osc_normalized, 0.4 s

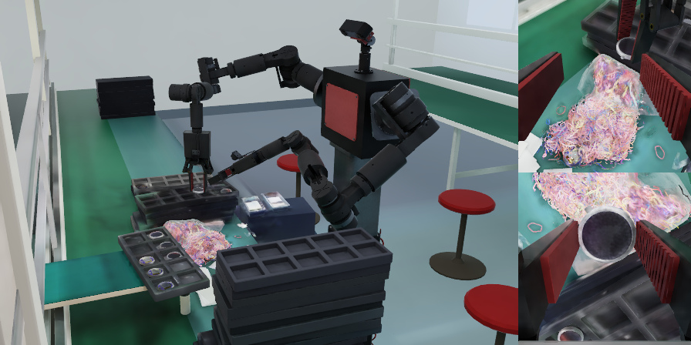R 498 -191 214, 2 2 -100, 88 -47 1, 44. L 457 -75 288, 54 -65 -54, -77 -64 0, 61. Camera 938 1675 970, -32 -88 -34, -94 34 0

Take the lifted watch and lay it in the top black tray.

[-0.204, -0.510, -0.185, -0.014, 0.033, 0.593, 0.10, 0.000, 0.000, 0.000, 0.000, 0.000, 0.000, -0.44]
